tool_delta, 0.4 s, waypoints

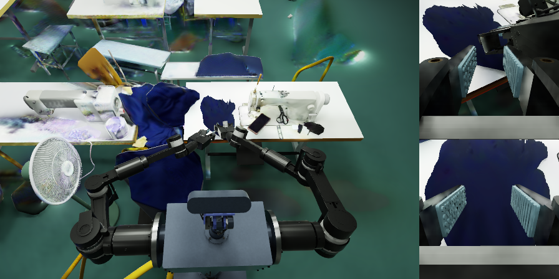R 105 1183 899, -13 57 81, 99 0 16, 51. L 31 1112 783, 43 52 74, 89 -8 -45, 30. Camera 1234, 2 84 55, 100 -2 0

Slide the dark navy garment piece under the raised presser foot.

R519506516521502486501 L479529567499500500502
